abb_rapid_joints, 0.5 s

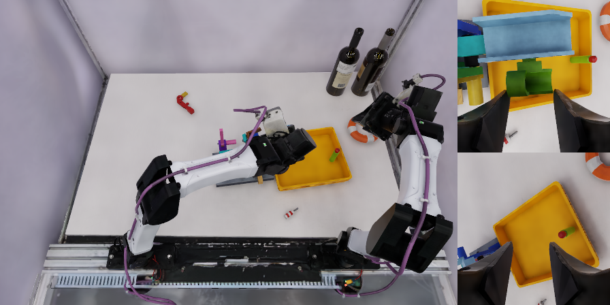R joints -23 75 68 -38 -24 21, 342 -355 236, 75 13 -64, -30 -80 -52, 41. L joints -66 116 102 -38 -36 -69, 277 -140 179, 73 -22 -65, 9 -91 41, 43. Camera -170 12 970, 49 3 -87, 1 -100 -3
T_ROB_R: MoveAbsJ [-22.7,74.6,67.9,-37.9,-23.9,20.8], vmax, fine, tool0;
T_ROB_R: g_MoveTo 40.9;
T_ROB_L: MoveAbsJ [-66.2,116.2,102.1,-38.3,-35.5,-69.1], vmax, fine, tool0;
T_ROB_L: g_MoveTo 43.3;

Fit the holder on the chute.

T_ROB_R: g_MoveTo 41.9;
T_ROB_L: MoveAbsJ [-65.6,116.0,100.3,-35.0,-36.2,-67.3], vmax, fine, tool0;
T_ROB_L: g_MoveTo 0.0;
